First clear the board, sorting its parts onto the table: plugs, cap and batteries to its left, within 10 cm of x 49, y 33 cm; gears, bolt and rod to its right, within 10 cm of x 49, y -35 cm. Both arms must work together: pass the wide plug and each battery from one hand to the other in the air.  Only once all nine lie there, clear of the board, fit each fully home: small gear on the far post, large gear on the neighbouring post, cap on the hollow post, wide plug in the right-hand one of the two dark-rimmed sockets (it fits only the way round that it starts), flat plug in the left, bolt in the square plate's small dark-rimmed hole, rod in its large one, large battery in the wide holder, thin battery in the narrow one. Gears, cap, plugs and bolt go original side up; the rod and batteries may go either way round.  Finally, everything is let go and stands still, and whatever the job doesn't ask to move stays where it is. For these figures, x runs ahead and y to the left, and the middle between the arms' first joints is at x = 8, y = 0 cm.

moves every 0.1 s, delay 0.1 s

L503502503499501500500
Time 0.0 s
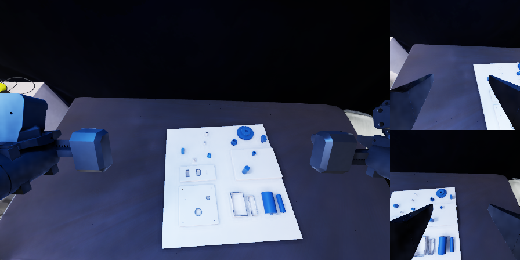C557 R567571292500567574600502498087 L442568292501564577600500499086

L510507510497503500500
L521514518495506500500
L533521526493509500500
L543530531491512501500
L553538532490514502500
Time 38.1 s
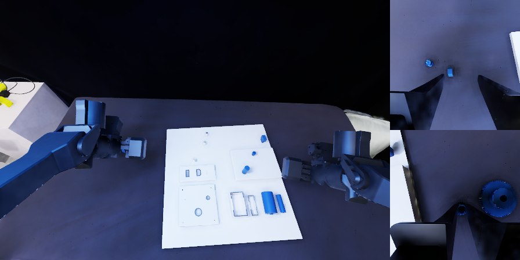C557 R584633296509591540598500479012 L437623314499589546600504495052

R500501500500500500514
R500500500500500500513
R500500500500500500512
hold
R500494500
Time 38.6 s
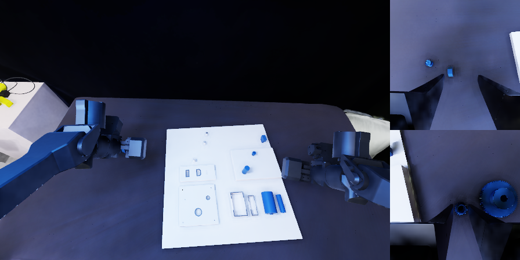C557 R584633296509591540598500479023 L437623314499589546600504495052

R500488499
R488481499500496500512
R476477500500492500512
R481485500500494500505
R494495500
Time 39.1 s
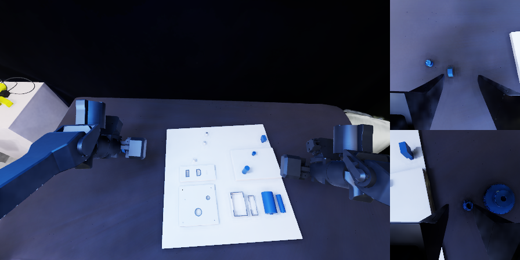C557 R578625296506591540599500486035 L437623314499589546600504495052

hold
hold
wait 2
R490499502500497500500
R467495505500490500500
R438490507500481500500
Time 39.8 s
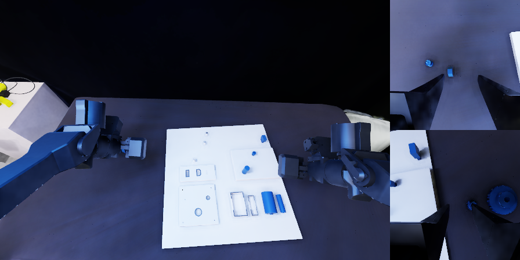C557 R573624297504591541600500491035 L437623314499589546600504495052

R419487504500476500500
R414487497500474500500
R424489491500478500500
R451492492500485500500
R480496496500494500500
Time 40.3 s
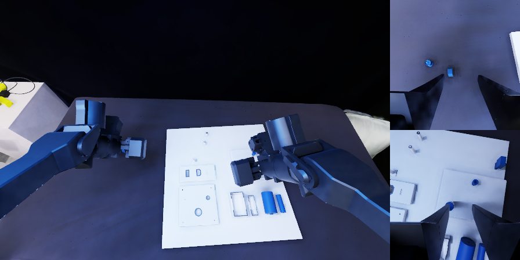C557 R537619296488591539596500529035 L437623314499589546600504495052

R497500499
hold
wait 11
R500506501
R500511502
R500510501
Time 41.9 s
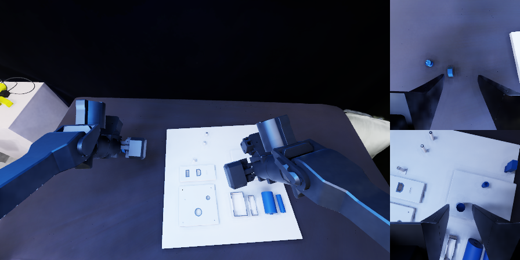C557 R536620296488591539596500529035 L437623314499589546600504495052

R501510500
R500512499
R500515500
R500510501
R500506500
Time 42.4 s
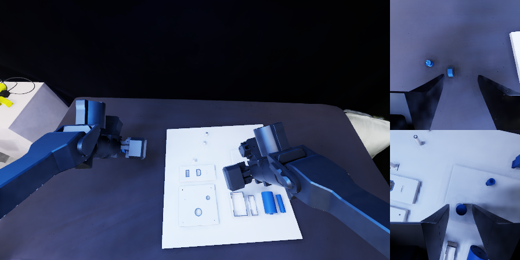C557 R536626296488591539596500529035 L437623314499589546600504495052

R500502500
R500501499499500500465
R500500500500500500465
R500500500500500500480
R501501499500500500488
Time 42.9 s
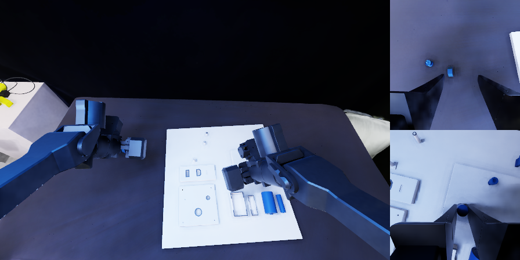C557 R536627296487591539596501529013 L437623314499589546600504495052

R501500500500500500488
R501501500499500500488
R500494500
R500488500
R500484500
